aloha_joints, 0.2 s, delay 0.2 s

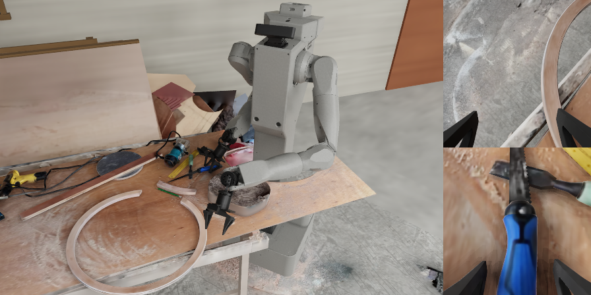R joints 43 3 2 126 -32 -33 -47, 275 -271 19, 48 -38 -79, -62 -78 0, 61. L joints 46 19 -54 -73 83 37 -55, 779 43 161, 65 1 -76, 2 -100 0, 73. Torso joints -226. Base. Head 8 58. Camera 1754 575 1320, -73 -38 -56, -46 89 0
[0.798, 0.325, -0.944, -1.276, 1.455, 0.645, -0.955, 0.81, 0.744, 0.059, 0.037, 2.195, -0.550, -0.571, -0.816, 0.68, -0.226, 0.000, 0.000, 0.000, 0.138, 1.010]

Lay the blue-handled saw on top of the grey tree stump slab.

[0.798, 0.325, -0.944, -1.276, 1.455, 0.645, -0.955, 0.82, 0.740, 0.059, 0.037, 2.179, -0.546, -0.553, -0.808, 0.69, -0.226, 0.000, 0.000, 0.000, 0.138, 1.007]
